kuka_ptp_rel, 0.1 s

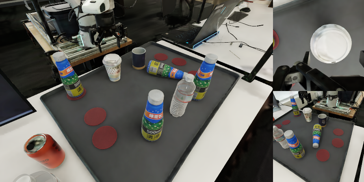R joints -16 -10 5 -151 1 141 -1, 414 -82 175, -1 0 -100, 18 98 0, 88. Camera 943 -350 477, -55 44 -71, 64 77 -1

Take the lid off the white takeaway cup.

GRIP(88.0)
